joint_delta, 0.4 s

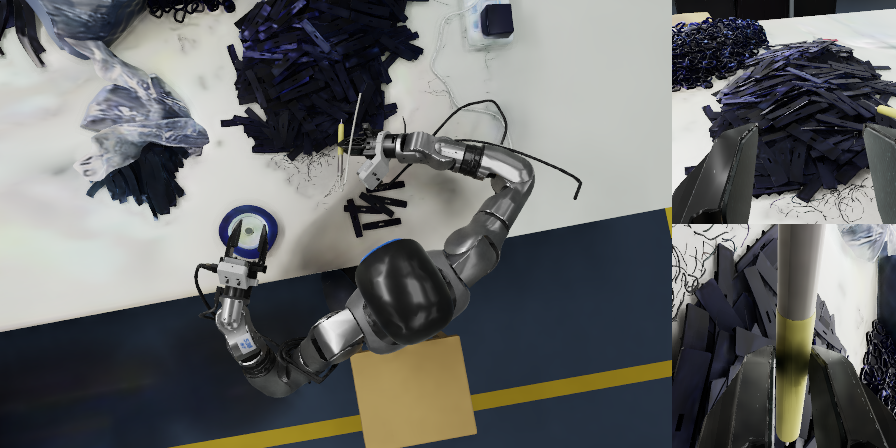R joints -42 -66 40 -19 -4 -2 25, 314 -63 127, 53 69 -50, 54 19 82, 11. L joints 7 54 53 -38 -71 44 -33, 247 178 245, 74 -67 -4, -67 -75 1, 40. Camera 133 69 1112, 5 -4 -100, -51 -86 1

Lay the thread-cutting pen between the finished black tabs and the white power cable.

R587334465631304175358489 L506496511503504498488501
